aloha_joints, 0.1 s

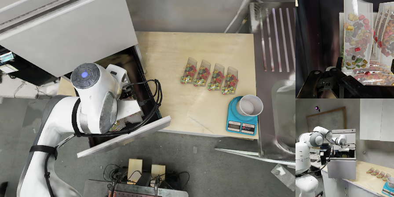R joints 0 5 -1 -109 2 119 -25, 604 -9 278, 8 3 -100, -39 92 0, 82. Camera 438 -208 952, 24 12 -96, 3 -99 -11
[-0.007, 0.095, -0.020, -1.898, 0.033, 2.070, -0.442, 0.93]

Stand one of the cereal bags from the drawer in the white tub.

[-0.007, 0.095, -0.020, -1.898, 0.034, 2.071, -0.443, 0.93]
